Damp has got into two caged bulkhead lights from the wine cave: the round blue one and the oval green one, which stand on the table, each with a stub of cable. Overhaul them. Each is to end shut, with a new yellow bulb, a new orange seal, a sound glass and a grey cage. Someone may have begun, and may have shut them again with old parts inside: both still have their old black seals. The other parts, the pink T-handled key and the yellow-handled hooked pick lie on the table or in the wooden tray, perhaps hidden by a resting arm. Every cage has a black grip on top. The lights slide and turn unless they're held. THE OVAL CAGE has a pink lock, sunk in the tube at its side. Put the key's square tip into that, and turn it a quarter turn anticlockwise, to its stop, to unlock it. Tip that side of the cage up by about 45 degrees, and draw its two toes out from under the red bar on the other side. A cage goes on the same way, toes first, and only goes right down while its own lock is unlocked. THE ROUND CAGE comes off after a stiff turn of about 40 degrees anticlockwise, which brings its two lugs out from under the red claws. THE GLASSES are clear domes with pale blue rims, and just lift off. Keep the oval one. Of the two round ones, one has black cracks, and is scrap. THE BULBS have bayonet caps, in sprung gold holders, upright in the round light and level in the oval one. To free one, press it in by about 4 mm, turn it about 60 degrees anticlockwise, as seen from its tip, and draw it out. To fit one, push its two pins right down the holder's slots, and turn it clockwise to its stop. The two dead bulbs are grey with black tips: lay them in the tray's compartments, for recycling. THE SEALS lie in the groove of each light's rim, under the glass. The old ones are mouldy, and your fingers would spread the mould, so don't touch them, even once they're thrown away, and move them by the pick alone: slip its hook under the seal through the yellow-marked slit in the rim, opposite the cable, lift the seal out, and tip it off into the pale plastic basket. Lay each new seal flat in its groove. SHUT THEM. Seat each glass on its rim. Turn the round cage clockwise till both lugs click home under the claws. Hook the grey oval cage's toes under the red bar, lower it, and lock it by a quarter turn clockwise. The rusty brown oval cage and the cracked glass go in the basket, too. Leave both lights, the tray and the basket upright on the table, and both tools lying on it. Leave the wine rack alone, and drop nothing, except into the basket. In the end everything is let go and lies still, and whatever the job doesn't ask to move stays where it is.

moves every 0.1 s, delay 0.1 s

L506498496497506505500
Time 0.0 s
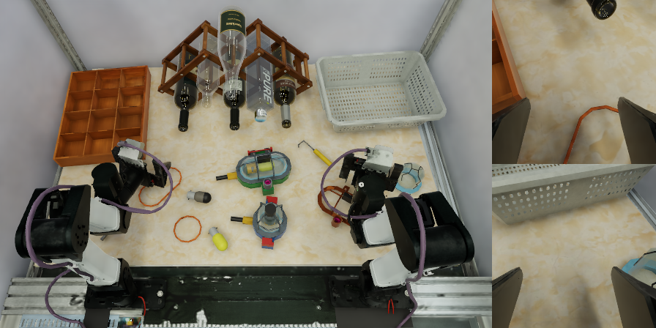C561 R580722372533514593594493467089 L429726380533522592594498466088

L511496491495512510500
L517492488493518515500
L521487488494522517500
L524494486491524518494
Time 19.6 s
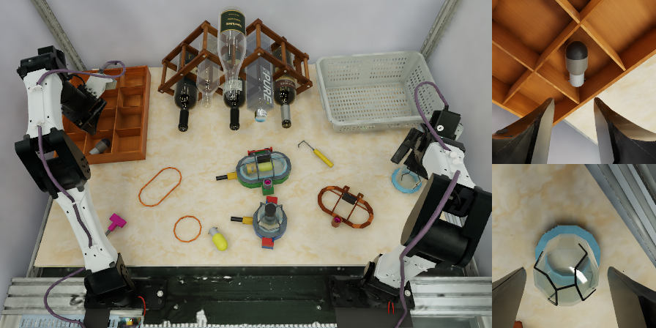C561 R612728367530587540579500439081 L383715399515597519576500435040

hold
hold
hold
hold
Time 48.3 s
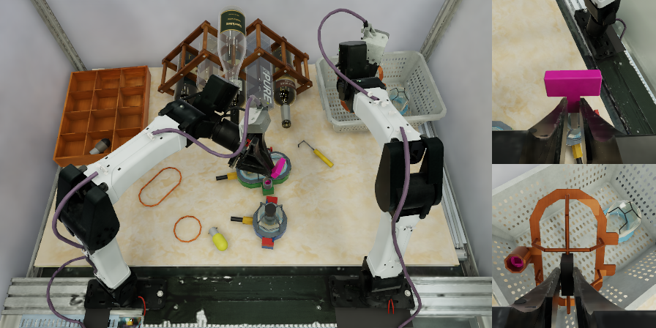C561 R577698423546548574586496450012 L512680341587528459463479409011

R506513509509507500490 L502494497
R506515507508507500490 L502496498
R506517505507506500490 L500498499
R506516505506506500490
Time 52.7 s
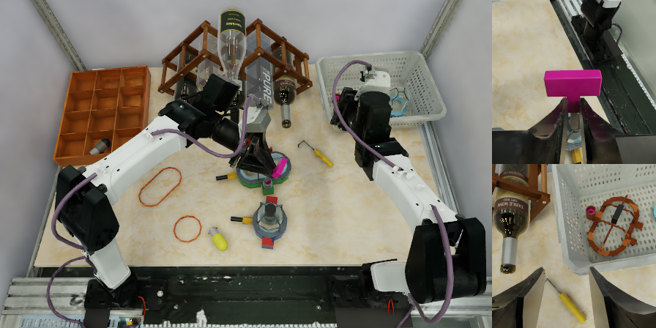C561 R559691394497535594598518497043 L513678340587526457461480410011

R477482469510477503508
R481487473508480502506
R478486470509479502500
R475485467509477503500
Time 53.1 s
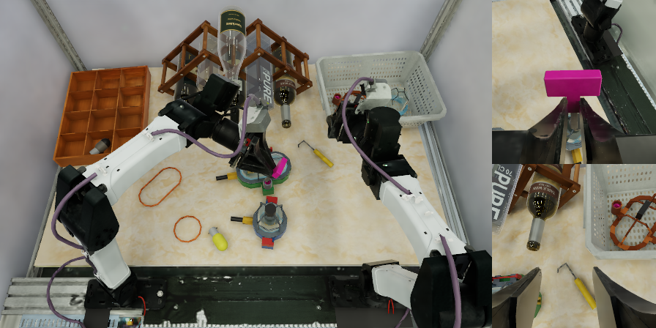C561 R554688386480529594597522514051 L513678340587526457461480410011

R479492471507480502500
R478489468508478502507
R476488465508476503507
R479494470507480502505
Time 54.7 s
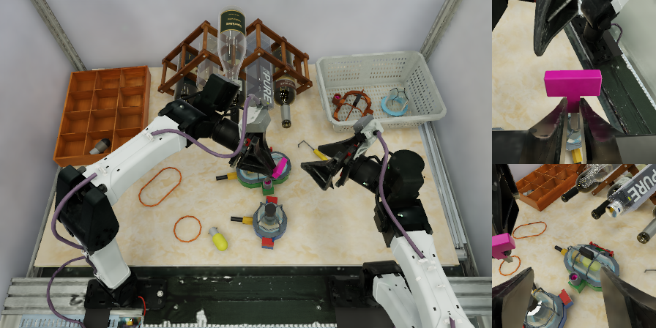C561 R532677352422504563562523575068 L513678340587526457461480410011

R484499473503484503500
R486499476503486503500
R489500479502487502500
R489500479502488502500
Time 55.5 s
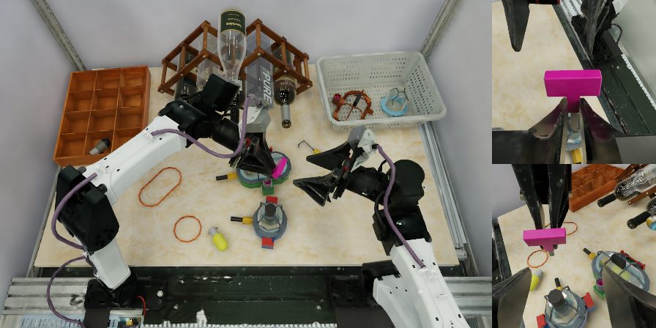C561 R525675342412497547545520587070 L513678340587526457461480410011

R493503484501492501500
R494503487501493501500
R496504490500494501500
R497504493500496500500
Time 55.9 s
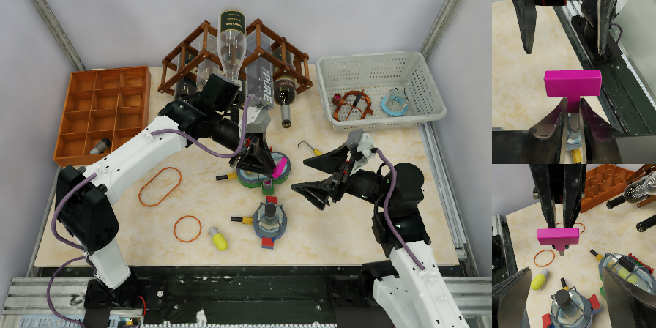C561 R524674339410495543541520589070 L513678340587526457461480410011

R498505494499496500500
R498505495499497500500
R499506495499497500500
R499505496
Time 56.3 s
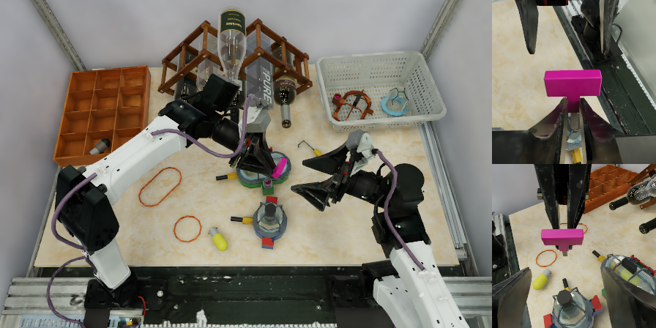C561 R524674339409495541539520590070 L513678340587526457461480410011

R499504497
hold
hold
hold
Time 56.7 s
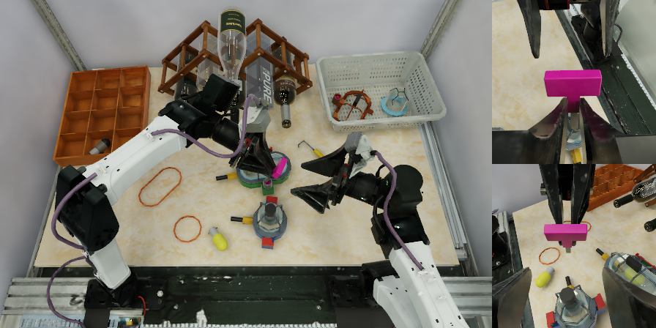C561 R523675338408495539537520590070 L513678340587526457461480410011

hold
R495496503
R489493506501501500500
R484491508
R485486511503503500500
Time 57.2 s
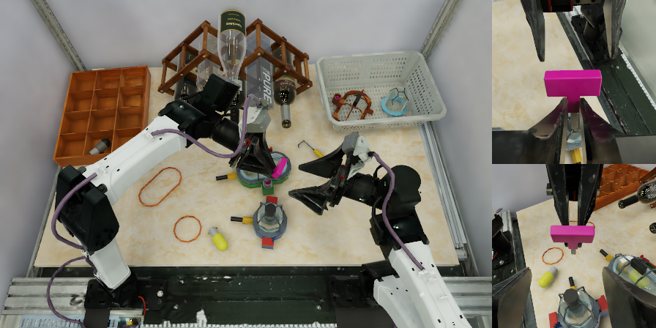C561 R521675336407495536534521592070 L513678340587526457461480410011

R491485515504505500500
R494484515505506500500
R494484514506506499500
R493484513506505500500
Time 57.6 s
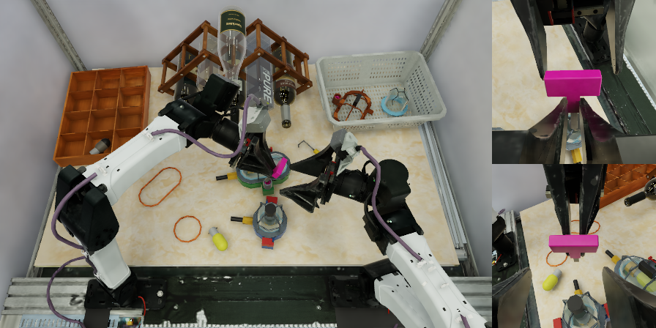C561 R517676338407497536534524591070 L513678340587526457461480410011

R493483512507504500500
R494486513506505500500
R494486513506504500500
R494484511507504500500
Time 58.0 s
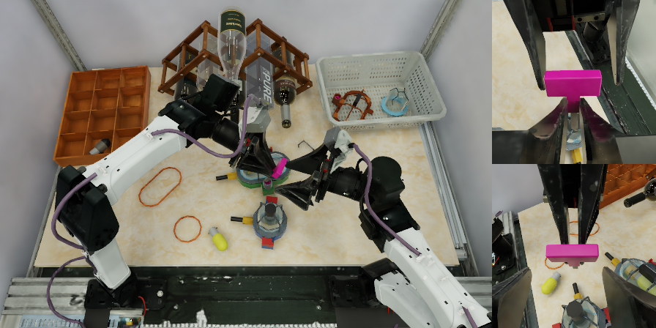C561 R514676339407498536535524591070 L513678340587526457461480410011

R497483510507504500500
R499483509507504500500
R501483508507504501500
R501484508507503500500
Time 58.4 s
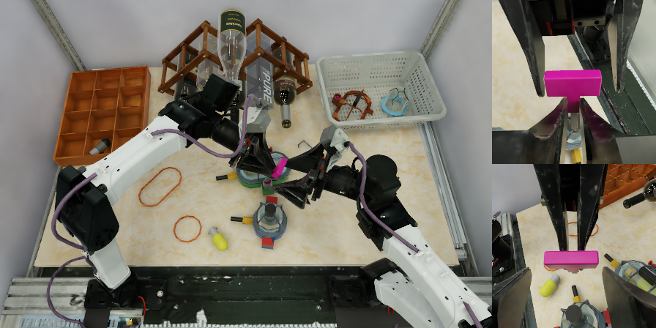C561 R513676340407498537536524590070 L513678340587526457461480410011

R501485507507503500500
R501485507507503500500
R501487506505502500500
R500492504503502500500
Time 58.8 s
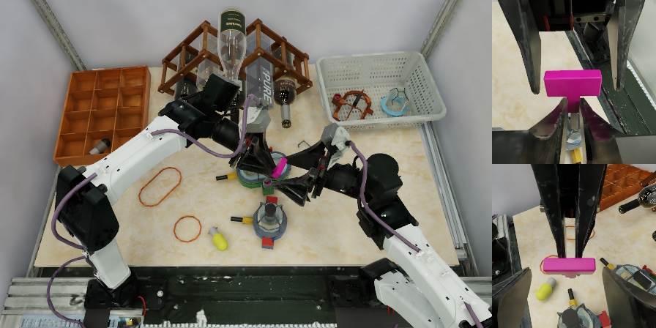C561 R513673341408496539537520591070 L513678340587526457461480410011

R500498502
hold
hold
hold
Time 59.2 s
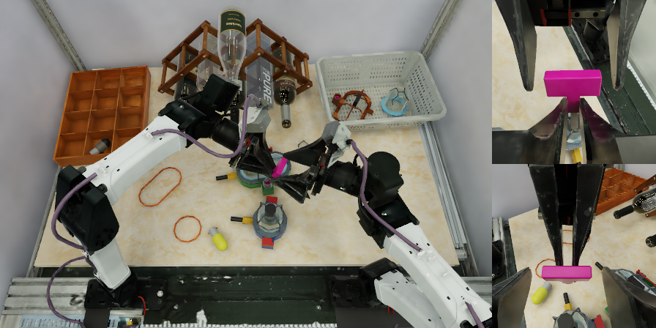C561 R513672342408495540539518591070 L513678340587526457461480410011

hold
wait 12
R500501499500499500460
R500501499499499500460
R500502499499499500460
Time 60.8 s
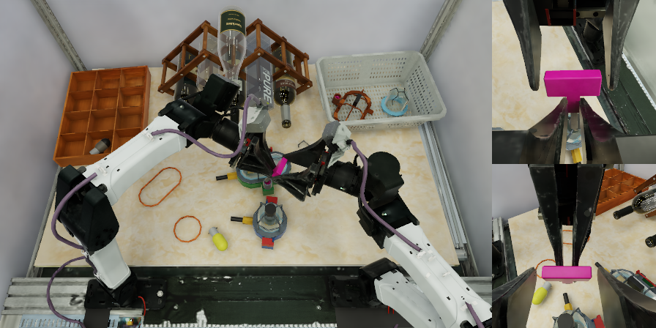C561 R513672342408495540539518591053 L513678340587526457461480410011

R500501499500499500460
R500501500500500500460
R500502500500500500460
hold
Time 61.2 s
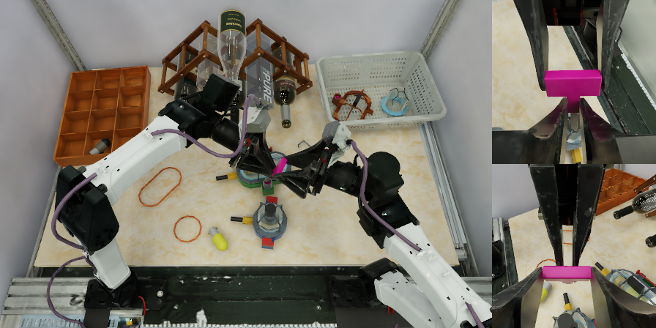C561 R513672342408495540538518591045 L513678340587526457461480410011

hold
hold
hold
hold
hold
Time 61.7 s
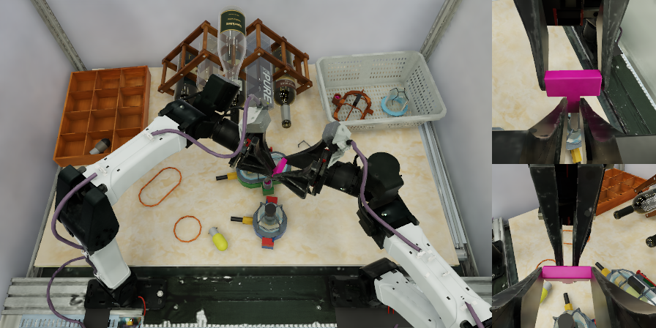C561 R513672342408495540538518591045 L513679340587526457461480410011

L501499500500500499515
L501499500500500499515
L501499500500500499514
hold
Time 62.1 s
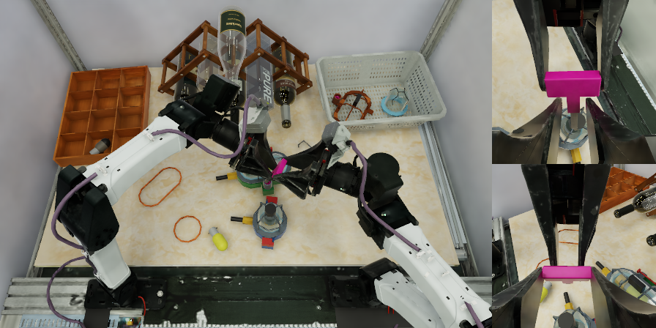C561 R513673342408495540538519590045 L513679340587526457462480410025

R500497501 L500498501
R500497500
R500497501
R500497500
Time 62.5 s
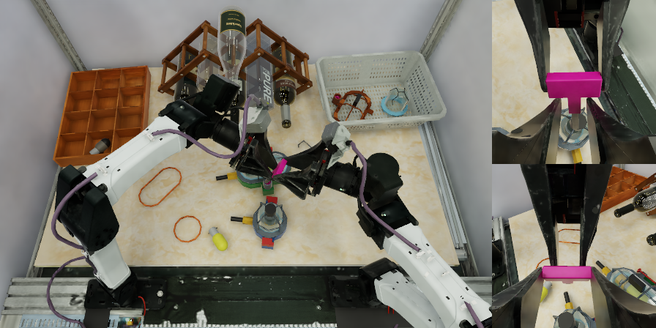C561 R513673342408496540538519590045 L513679340587526457462480410025

R500497501
R500497500 L492497503
R500497500 L484494506
R500497500 L473492514501498501500
R500497500 L465489522503495502500
R500497500 L467490522504495503500
R500497500 L468496523505490505500
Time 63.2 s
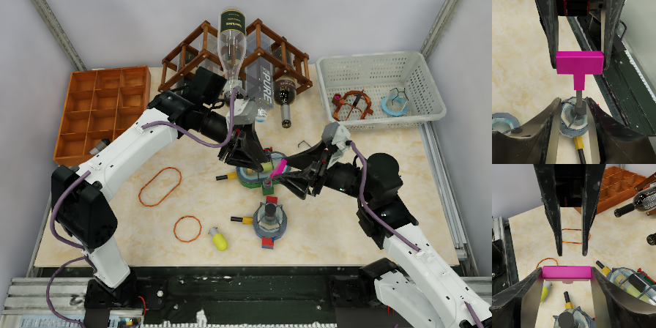C561 R513673342408496540538519590045 L506676346588527462466481408025

R500497501 L470501525506486508500
R498505506499507497490 L468505530507481511506
R497513511497515494490 L465503535510477512506
R496521516495520492490 L467510536511476512508
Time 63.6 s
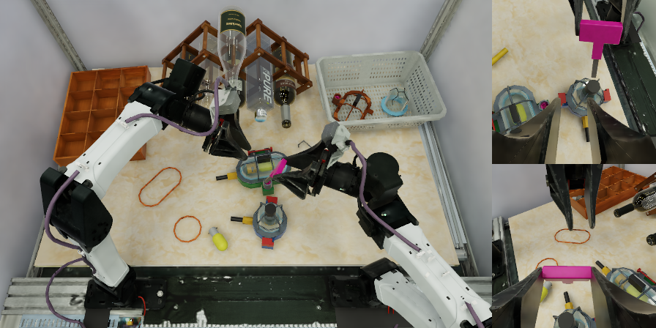C561 R513673342409497541539519590045 L497676353591533474479483404028

R500525520494525490490 L470520536511477512500
R505521523496524491490 L478523531509481510500
R507519524496524492490 L484532527508486508500
R507517524497523492490 L489536522507489506500
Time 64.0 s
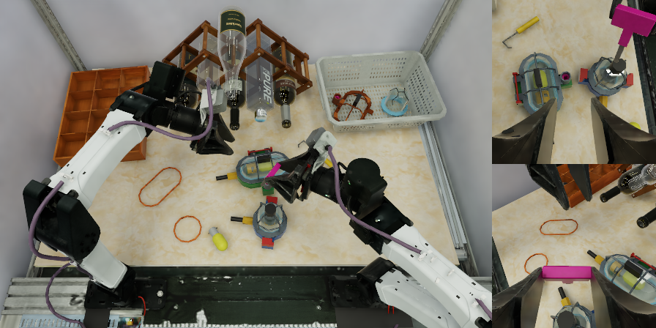C561 R510679344416506554554519582045 L489682361590542493498489401034

R505518522497522492490 L490541519507491505500
R505513518498518494490 L493528517507493503500
R506512518498518494490 L493526518509493502500
R507511518499519494490 L494527519509493502500
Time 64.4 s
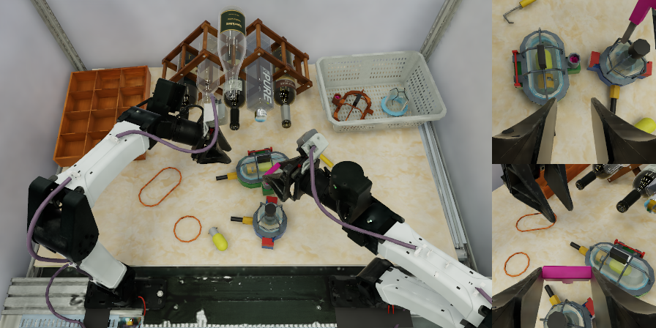C561 R510685348426515566567517572045 L487695362589546498504489401034

R504512518498520494490 L493536518508493503500
R504509514499516495490 L494527517507494502500
R505510516498517496490 L494528519508494502500
R506509516498518496490 L494533520507493502500
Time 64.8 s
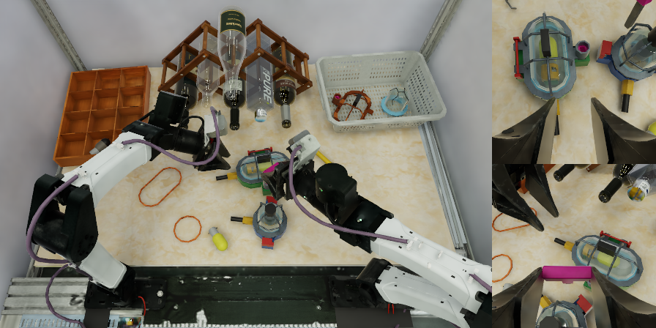C561 R509689351437522574577513562045 L485705363588547503507492401034

R503511516498520496490 L493544519506493503500
R503508513498516497490 L494537518505494504500
R505510515498519497490 L494538519505494504500
R506509516498521497490 L494535520506493503500
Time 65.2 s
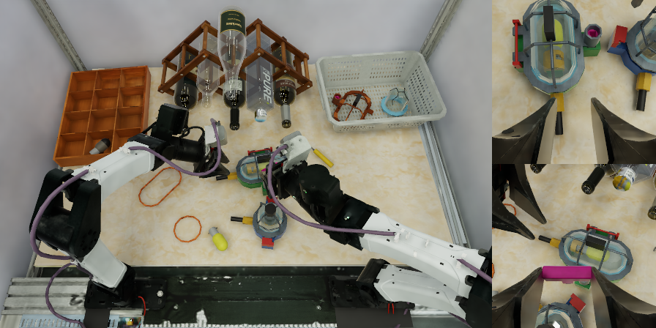C561 R509693354448528581585508552045 L484715365588547506510494401034

R504509515498521497490 L493536518505493503500
R503515515496522496490 L494528516504494503500
R506516516496524496490 L496515516504495503500
R506514515497522496490 L497505515505496502500
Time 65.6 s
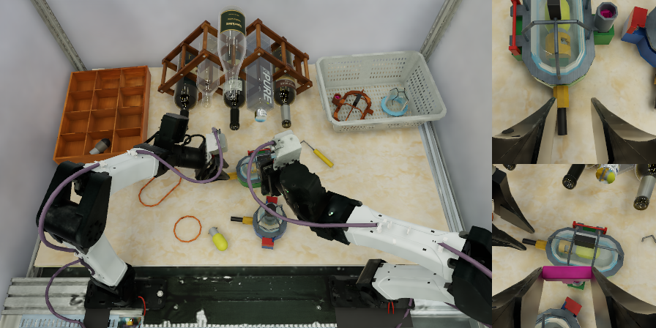C561 R508697357463533587592503538045 L483724366587548509513496401034

R507514510498518497490 L497503512503497502500
R509513507499514499490 L497505510502497502500
R508511505500511500490 L496505509501497503500
R506510504500509501490 L497505508501497503500
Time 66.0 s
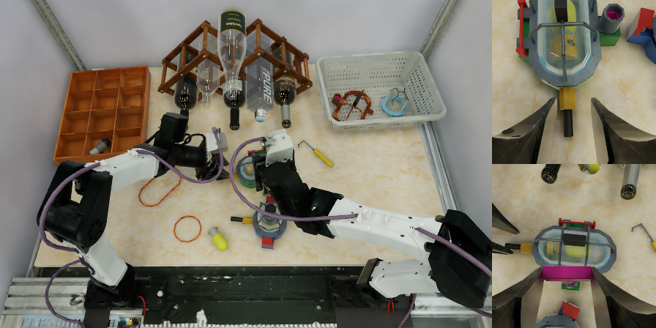C561 R508701360476537590597500526045 L483724368587548511514498401034

R504510503501508501490 L498503506501498502500
R503509503501507501490 L499500505
R503509503501507501490 L500498503
R503507503501507502490 L501497503
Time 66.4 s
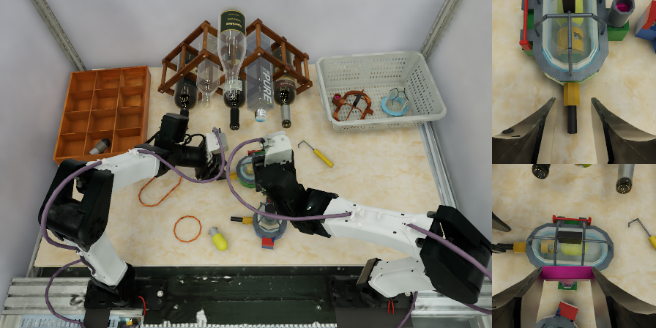C561 R509704361480538590597498522045 L482726369586550513516499401034

R503505502502506502490 L501497502
R503502502502505503490 L502497502
R502500502502504503490 L501498501
R503501501502504503490
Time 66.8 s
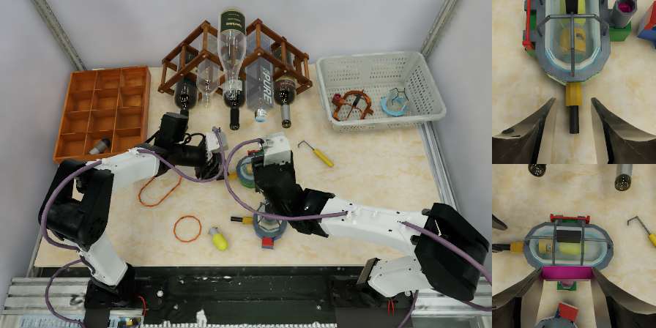C561 R509705361482539590598497521046 L482726369586550514517499401034

R503502501502504502490
R503502501501504502490
R503505500
R503506499
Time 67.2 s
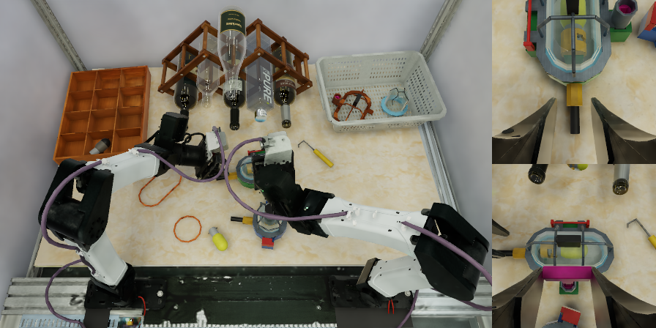C561 R509704362483536592598500518046 L482726370586550514517499401034

R503506498
R502504498
R501502499
hold
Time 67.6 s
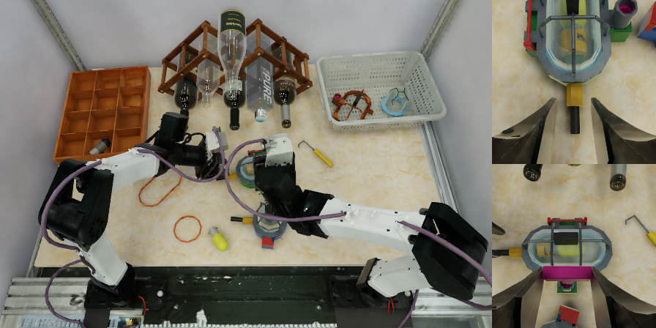C561 R510706361485537592599500516046 L482726370586550514517499401034

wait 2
L506510501
L509519501500499500500
L510521501
L508523499
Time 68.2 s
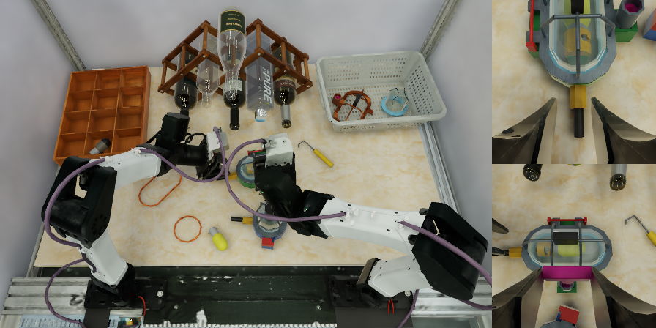C561 R510706361485537592599500516046 L483728371586549515517500401034

L506522496
L504522495
L502522494498498502500
L501519493498498502500
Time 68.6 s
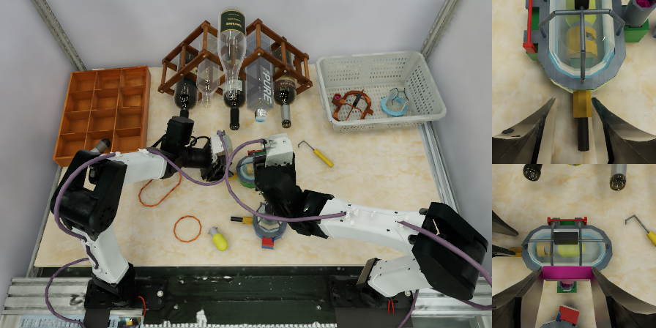C561 R510706361485537592599500516046 L485733372586548515517501401034

L500516493498498502500
L500516493498498502500
L500517493497499502500
L500519493497499502500
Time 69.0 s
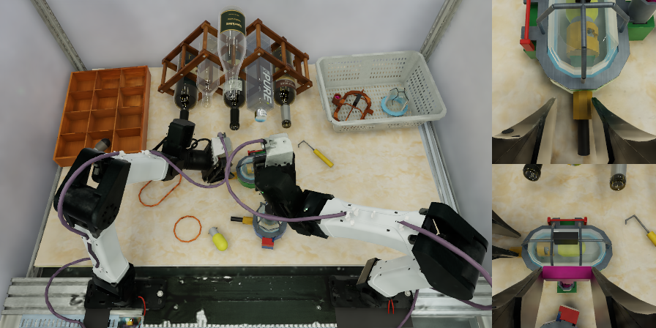C561 R510706361485537592599500516046 L485734372587548516517501401034

L499522492497499503500
L497521492497498504500
L496520492497498505500
L495520492497497505500
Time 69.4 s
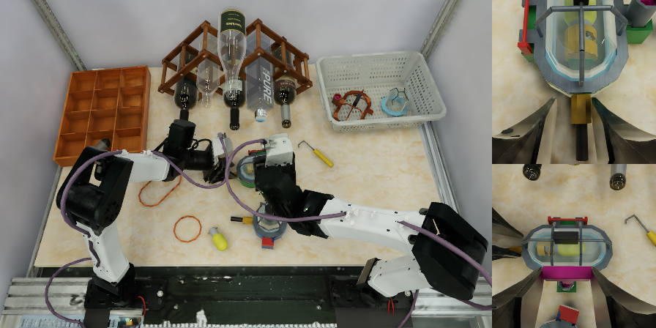C561 R510706361485537592599500516046 L486735372588545515516501401034

L495520492497497505500
L495520492497497505465
L495520492497497506465
L495520493497497506477
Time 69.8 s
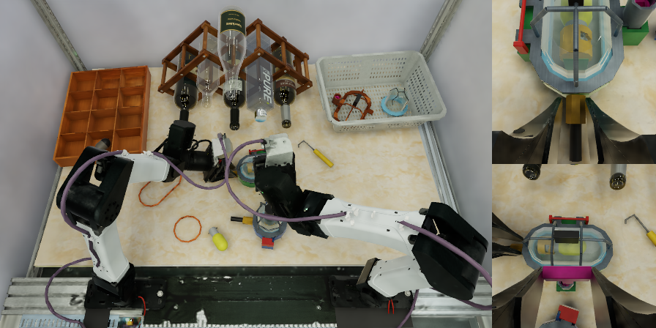C561 R510706361485537592599500516046 L487734372589544515515502401012

L492525490494496508500
L491525490493497508500
L491525489492497508500
L490524489492497508500
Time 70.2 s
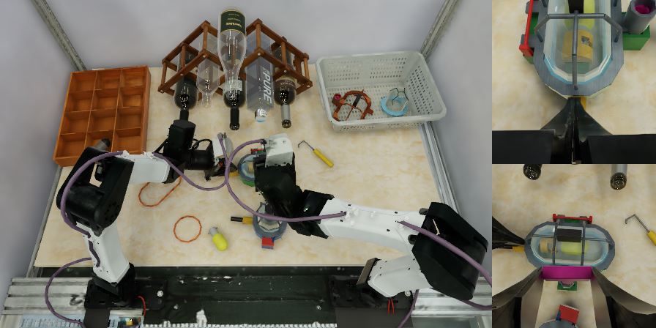C561 R510706361485537592599500517046 L488733373589542516515505401000

L491524489492497508500
L490524489492497508500
L490525489492497508500
L491525489492497508500
L490524489492497508500
L490524489492497508500
L490524489492497508500
L490517492492499508500
L490509494492502508500
L491501498493504508500
L491494500493505507500
L492491498494505505518
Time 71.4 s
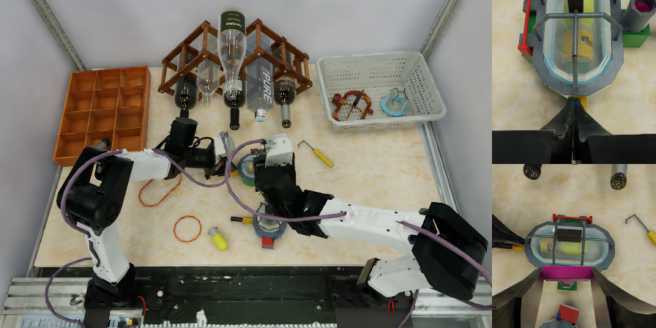C561 R510706361485537592599500517046 L488733373588546513513503401000

L493489498496504503518
L495486498497503500540
L498483498498502499530
L501480502500502497522
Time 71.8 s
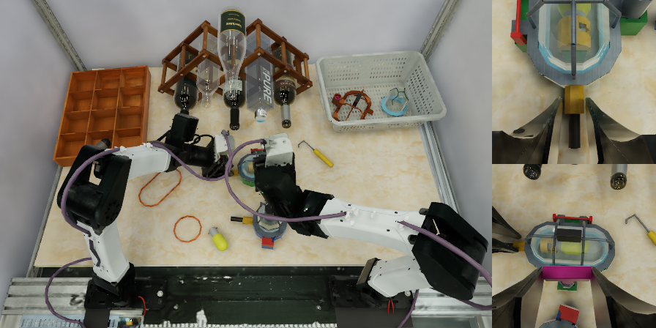C561 R510706361485537592599500517046 L485735372585553508511498401033

L503477506503502496500
L504475509505502495500
L504474510505502495500
L505474510505502494500
